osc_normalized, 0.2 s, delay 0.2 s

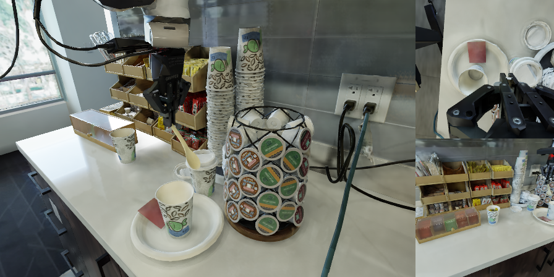R 514 -221 255, 1 11 -99, 96 -28 -2, 10. Camera 38 -473 453, 86 29 -42, 30 -95 -4

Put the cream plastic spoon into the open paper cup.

[-0.099, -0.012, -0.002, 0.058, -0.020, 0.001, 1.00]
